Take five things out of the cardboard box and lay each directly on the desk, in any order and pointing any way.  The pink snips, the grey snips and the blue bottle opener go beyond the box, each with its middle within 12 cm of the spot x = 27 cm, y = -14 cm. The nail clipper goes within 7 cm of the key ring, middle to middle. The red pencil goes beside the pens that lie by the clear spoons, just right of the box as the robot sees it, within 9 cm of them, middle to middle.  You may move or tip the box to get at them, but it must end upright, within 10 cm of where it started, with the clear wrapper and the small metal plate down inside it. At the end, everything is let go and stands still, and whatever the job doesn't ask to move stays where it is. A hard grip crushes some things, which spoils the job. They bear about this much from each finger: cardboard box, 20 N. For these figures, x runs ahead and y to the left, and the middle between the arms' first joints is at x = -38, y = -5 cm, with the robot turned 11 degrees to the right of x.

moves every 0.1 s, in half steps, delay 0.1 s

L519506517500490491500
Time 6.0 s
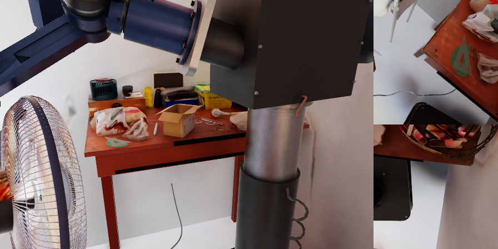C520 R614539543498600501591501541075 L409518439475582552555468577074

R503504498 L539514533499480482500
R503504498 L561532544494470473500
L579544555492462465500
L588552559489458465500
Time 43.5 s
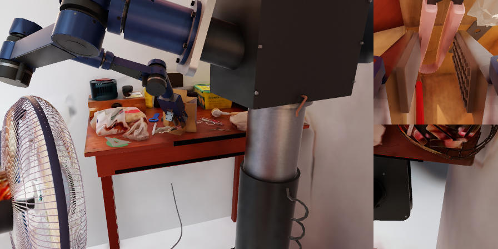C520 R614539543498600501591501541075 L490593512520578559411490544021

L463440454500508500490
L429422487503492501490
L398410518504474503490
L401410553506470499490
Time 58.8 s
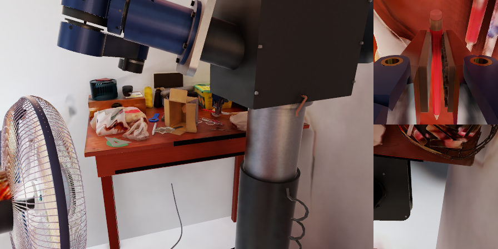C520 R614539543498600501591501541075 L534590546498588547436536432006

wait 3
L506520506
L512542509
L511540503
L507528501
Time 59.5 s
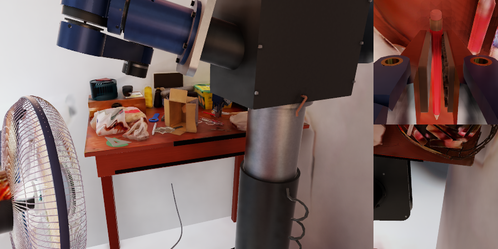C520 R614539543498600501591501541075 L535595548498588548437536431006

L504512500500500500514
L502504499500500500509
L500500500500500500507
hold
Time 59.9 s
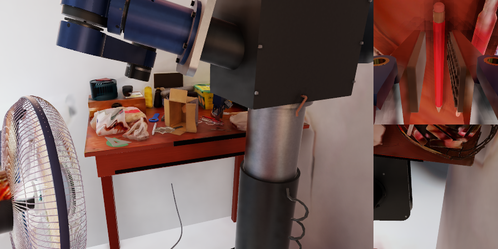C520 R614539543498600501591501541075 L535597548498588548437536431014

hold
hold
hold
L500480491
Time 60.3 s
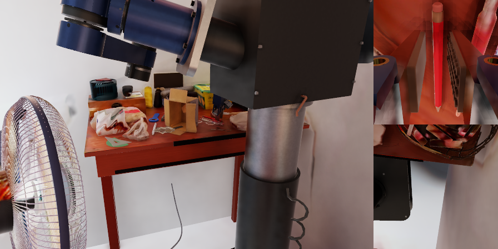C520 R614539543498600501591501541075 L535597548498588548437536431014

L499460482
L501452481
L499450482
L460424477482486489510
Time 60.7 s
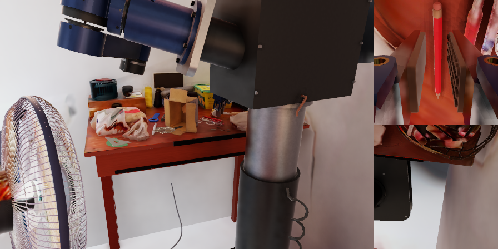C520 R614539543498600501591501541075 L536590544498588547436535431014

L420398471463470479510
L402382477466462480517
L395380476471456482513
L387394469473452481518
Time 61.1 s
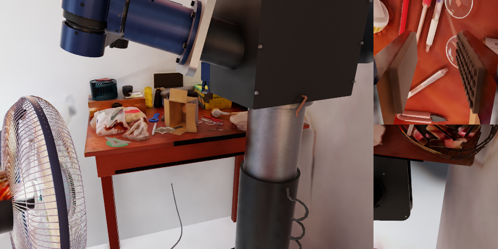C520 R614539543498600501591501541075 L519569536502597525459523412028

L378408467476450481513
L364444462479450479518
L356478459480450477512
L364534462484458472510
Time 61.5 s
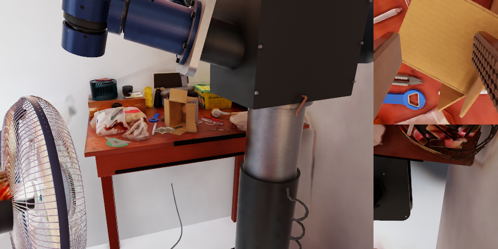C520 R614539543498600501591501541075 L493554528511599509497510401048

L381580459491466468505
L409614448500474463500
L437630441508480461500
L461610442514486467500
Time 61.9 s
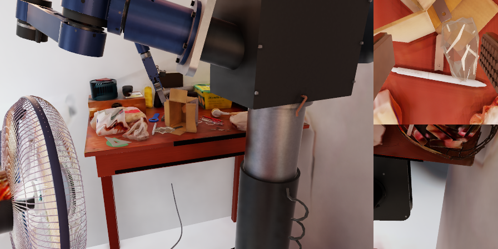C520 R614539543498600501591501541075 L471575518538592513522505403054

L482590444517490472500
L504566470508494486500
L513554495
L515528503
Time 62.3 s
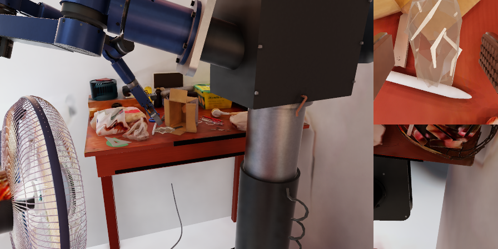C520 R614539543498600501591501541075 L471590512547585521527509404054

L504508500
hold
hold
hold
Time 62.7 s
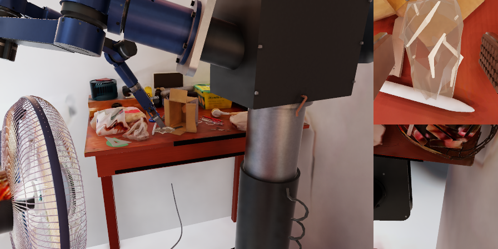C520 R614539543498600501591501541075 L471592511547586521527508404054

hold
L517516506500500500505
L532534512499500498505
L525534509
L518526504
L510514497500500500496
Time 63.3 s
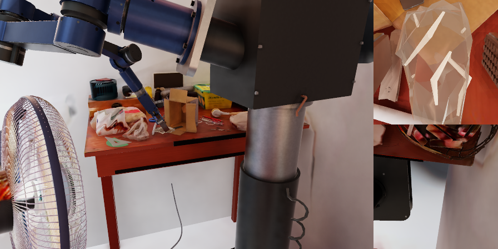C520 R614539543498600501591501541075 L476597514548585521527508404058

L504504491
L503500489500502500495
L501500490500500500495
L502502495500500500495
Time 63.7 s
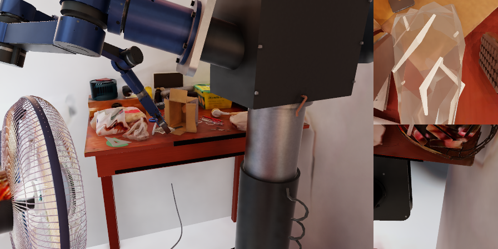C520 R614539543498600501591501541075 L477598512548585521527508404053

L501502497500500500495
L500500500500500500495
L500500500500500500495
L500500500500500500495
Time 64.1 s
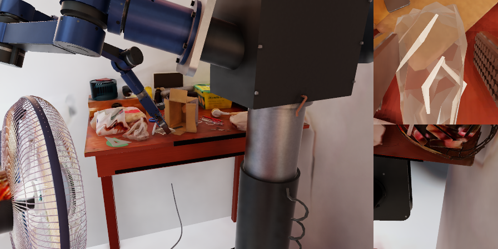C520 R614539543498600501591501541075 L477598512548585521527508404047

L500500500500500500495
L500500500500500500495
L500500500500500500495
L500500500500500500495
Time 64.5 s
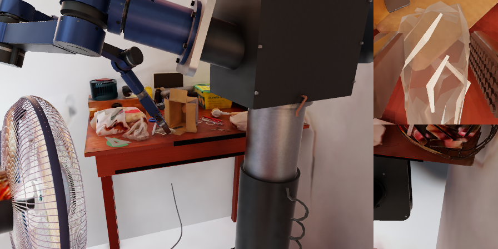C520 R614539543498600501591501541075 L477598512548585521527508404041

L500500500500500500495
L500500500500500500495
hold
hold
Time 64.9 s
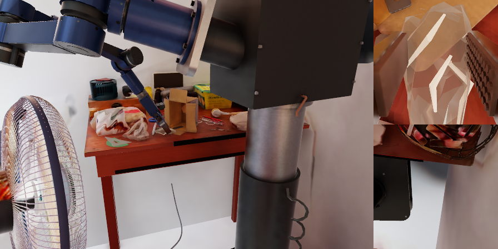C520 R614539543498600501591501541075 L477598512548585521527508404037

L503494501500492500500
L505488502499486498508
L509492504498474497500
L512498509498460497500
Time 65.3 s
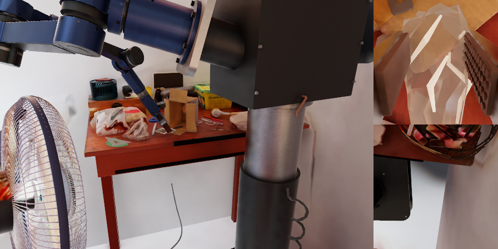C520 R614539543498600501591501541075 L478597512547585525536507407035

L515502506496458497500
L516502505498458497500
L516500507498458497500
L516500505497458495500
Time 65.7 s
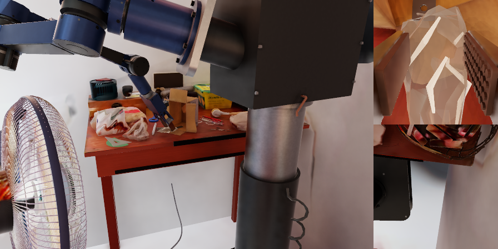C520 R614539543498600501591501541075 L481597515537584539569503428035

L517500509498464497500
L517502509498470497500
L520500516499480498500
L522500522500490500500
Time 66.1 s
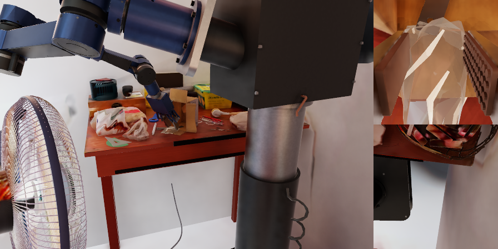C520 R614539543498600501591501541075 L484597517529584545584500446035

L520500528
L520500528
L512500516500500500514
L503500505500500500514
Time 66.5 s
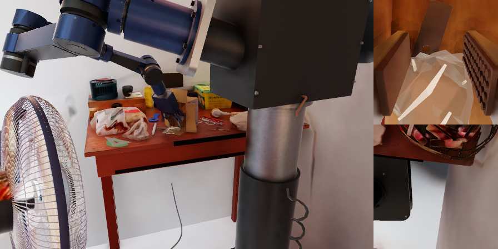C520 R614539543498600501591501541075 L488597522529584546585499448038

L500500500500500500510
hold
hold
hold
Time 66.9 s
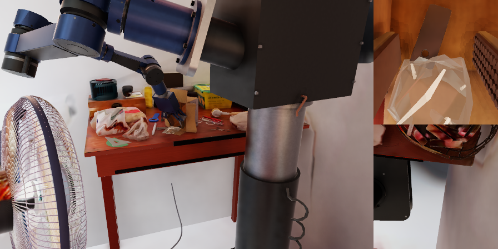C520 R614539543498600501591501541075 L488597522528584546586499448047

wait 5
L487484480500500500492
L470468459500500500492
L454476443500500500476
L442490436500500500482
L445510443500500500481
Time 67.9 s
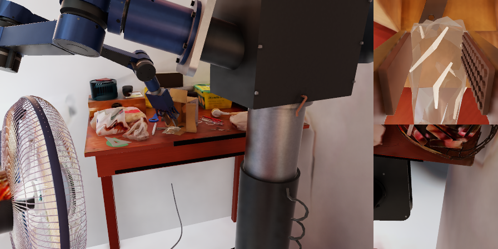C520 R614539543498600501591501541075 L481592513528584546585500448027

L453522457500498500492
L475530475500500500494
L489532492
L506520506
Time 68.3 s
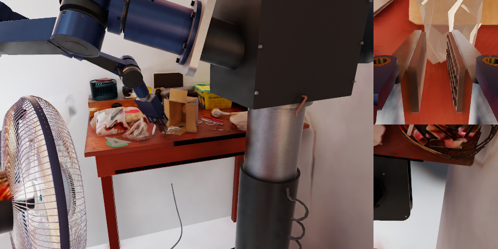C520 R614539543498600501591501541075 L474597506529584547585500447013

L515506515
L518500520
L500500500
L500500500
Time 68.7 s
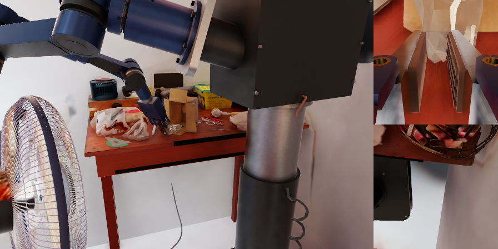C520 R614539543498600501591501541075 L476598507529584546585500447013

L497502504
L501498502
hold
hold
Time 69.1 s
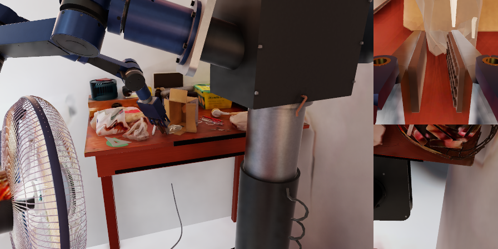C520 R614539543498600501591501541075 L475599507529584546585500448013

L503500501
L504498500
L503498498
L503498498
L504496500
L503498501
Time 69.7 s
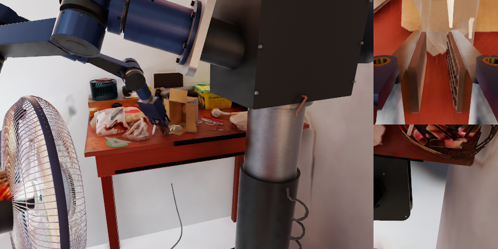C520 R614539543498600501591501541075 L476598507529584546585500447013

L503500501
L504500500
L505500502
L505500502
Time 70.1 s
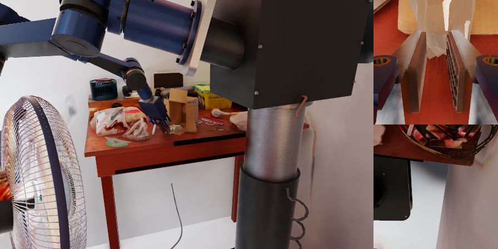C520 R614539543498600501591501541075 L477598507529584546585500447013

L505498502
L504500503
L504500503
L505500502
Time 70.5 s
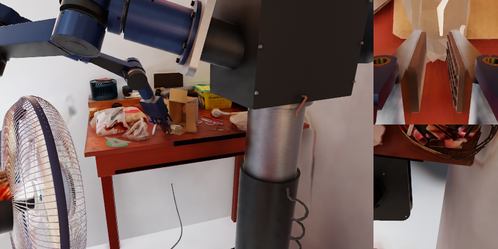C520 R614539543498600501591501541075 L478598508529584546585500447013

L505500502
L504500503
L502500503
L503500505
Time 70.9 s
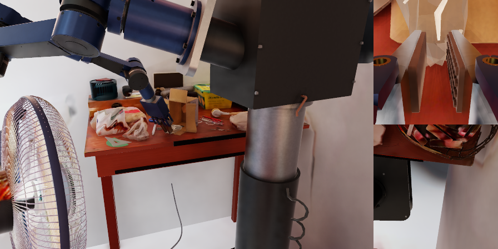C520 R614539543498600501591501541075 L479598508529584546585500447013

L503500505
L504500503
L504500503
L502500503
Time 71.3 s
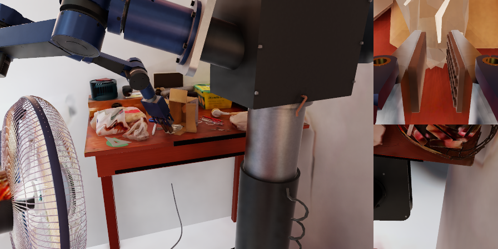C520 R614539543498600501591501541075 L479598509529584546585500447013

L502498503
L502498503
L502500503
L502500503
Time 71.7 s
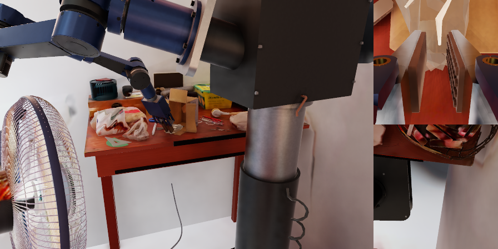C520 R614539543498600501591501541075 L480598510529584546585500447013

L505500504
L505498504
L502498503
L502500503
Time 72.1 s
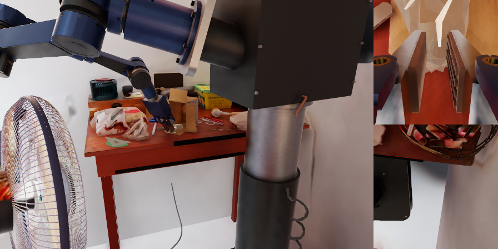C520 R614539543498600501591501541075 L480598510529584546585500447013

hold
L502500503
L502498503
L502498503
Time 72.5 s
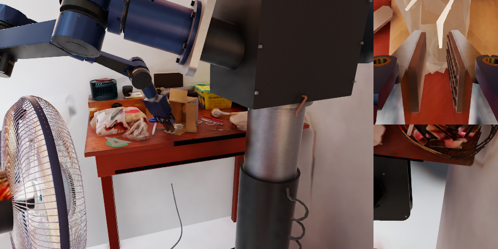C520 R614539543498600501591501541075 L480598511529584546585499448013

L503500505
L503500505
L503498505
hold
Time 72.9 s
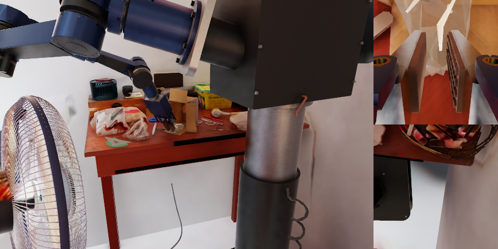C520 R614539543498600501591501541075 L481597512529584546585499448013

hold
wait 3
L498478497
L496456493
L482456505496518509500
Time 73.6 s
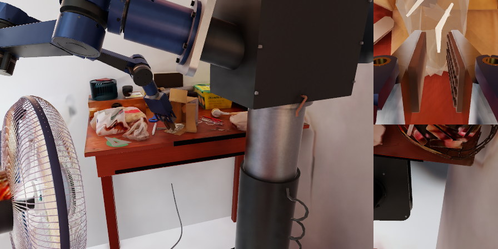C520 R614539543498600501591501541075 L481594512529584546585499448013

L473466517494536517500
L471476526492540514507
L470488524490542510507
L472492523492542507508
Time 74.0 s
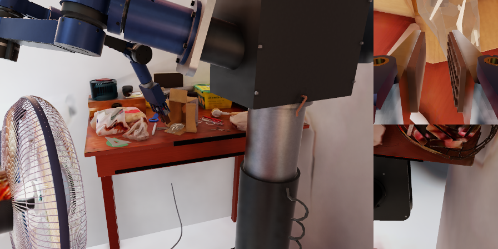C520 R614539543498600501591501541075 L475589514531589533567504426016

L473494522493544504505
L472494523493546499500
L472494523494546494500
L474492519496540493500
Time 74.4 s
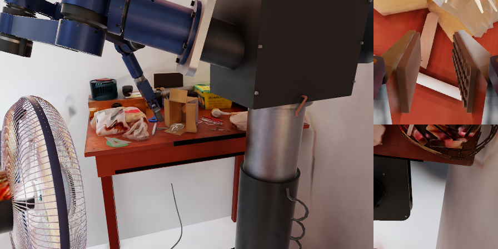C520 R614539543498600501591501541075 L469588518538591515535501406021

L478492514499534494500
L500516512501516497500
L518540508
L515530498
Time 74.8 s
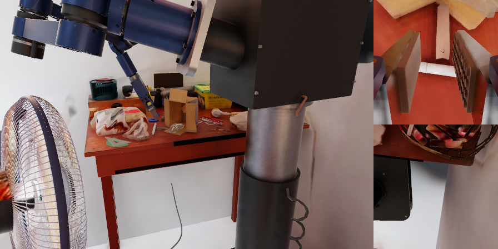C520 R614539543498600501591501541075 L466589521543590507517500401021

L505508497
hold
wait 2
L510516501
L519534501499502498500
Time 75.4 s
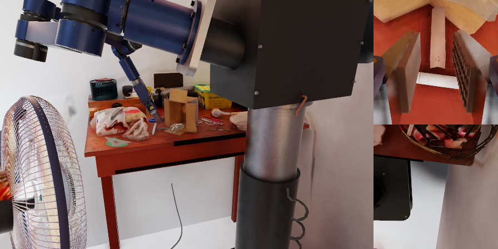C520 R614539543498600501591501541075 L468592521543590507517500401021

L520536498
L514528501
L507514501500500500479
L502504499500500500479
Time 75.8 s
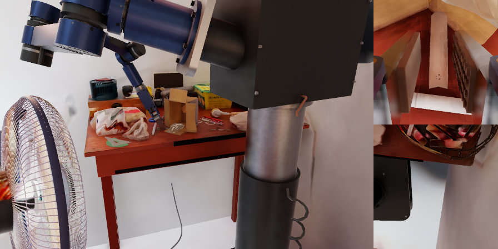C520 R614539543498600501591501541075 L471598521543590506516499401016

L500500500500500500489
L500500500500500500490
L500500500500500500490
L500500500500500500490
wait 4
L500486500
L500470500
L501448502
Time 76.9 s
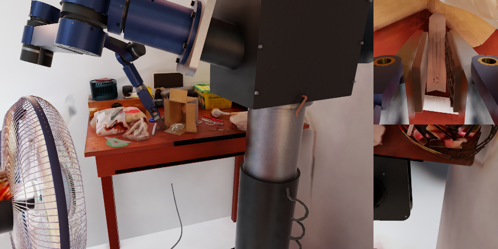C520 R614539543498600501591501541075 L471596521543590506516499401011

L501434502
L529450466500490509490
L559474426501478518490
L574478424503476517490
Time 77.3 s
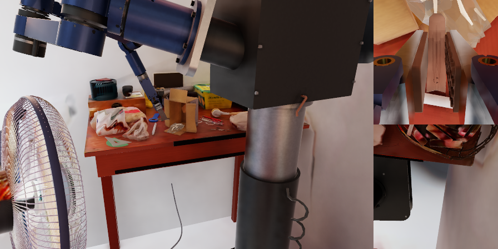C520 R614539543498600501591501541075 L476587516538592508523499403011

L592478430501476513490
L592480447502472512490
L590480464504466511490
L592484476507462505490
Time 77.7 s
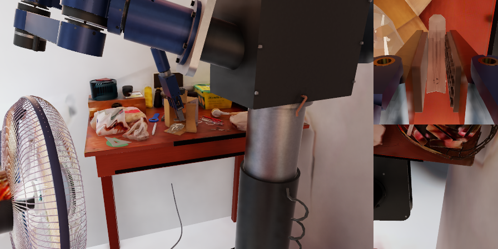C520 R614539543498600501591501541075 L494582503525595517546503412011

L594488488512460500490
L602500507511454491490
L613510522512448484490
L588530531505456481490
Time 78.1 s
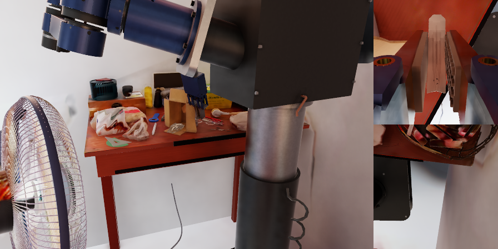C520 R614539543498600501591501541075 L515581503519593532575507435011

L563546536502466478490
L532552521500482488490
L511552503
L503544501
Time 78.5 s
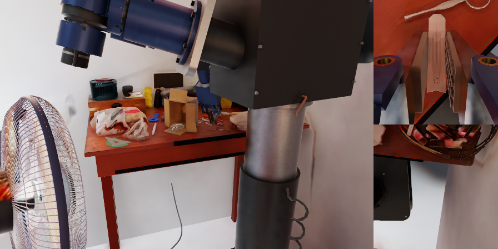C520 R614539543498600501591501541075 L526590509521590539588500452011

L501536502
L503530501
L502524499
L500512500500500500516
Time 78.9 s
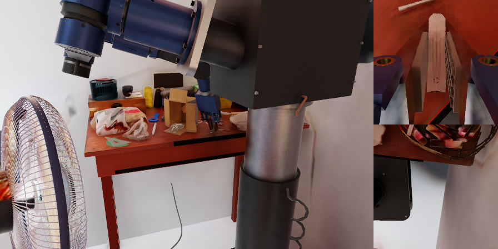C520 R614539543498600501591501541075 L526597510521590538588500452011

L500502500500500500516
L500500500500500500514
hold
hold
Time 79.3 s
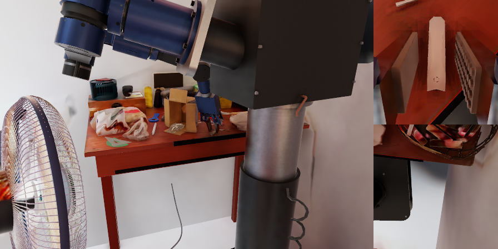C520 R614539543498600501591501541075 L526598509521590538588500452024

hold
L496478493
L492458486
L490450487
L492450486498502501500
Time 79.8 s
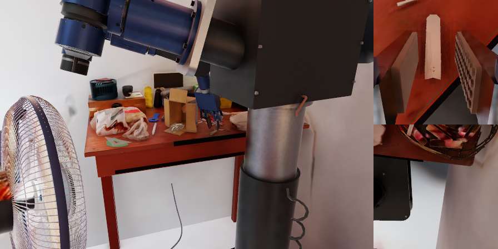C520 R614539543498600501591501541075 L525591507522590538587499452024

L493426488504524519500
L493400492511546535500
L482404505505552541506
L463420516497548543506
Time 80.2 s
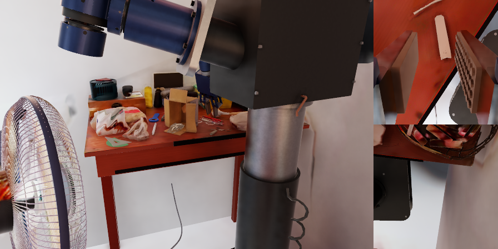C520 R614539543498600501591501541075 L522574505512593535568518429026

L455428525490544540506
L451434532483544535500
L455446530475542525505
L463454528470540517500
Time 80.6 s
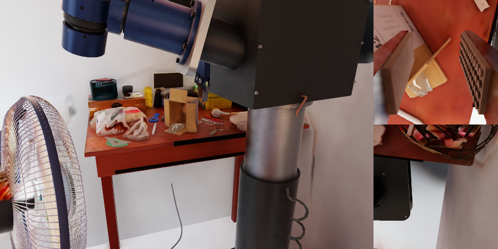C520 R614539543498600501591501541075 L512562509497597523537523410031

L466460526469540506505
L471464526468544500500
L466472526472548495500
L465478527476548490500
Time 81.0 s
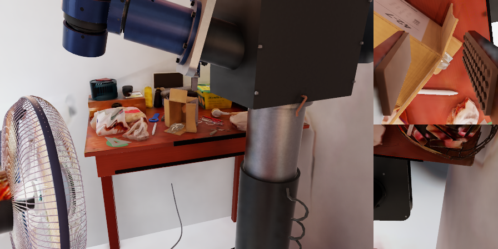C520 R614539543498600501591501541075 L504553516498600499496499400034

L450484526481554495500
L442488528486560496500
L451492518492550502500
L459492516499536507500
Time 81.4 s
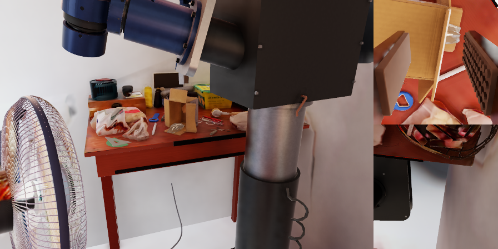C520 R614539543498600501591501541075 L492550521497599489456488411034

L479496507500520504500
L495500503
hold
hold
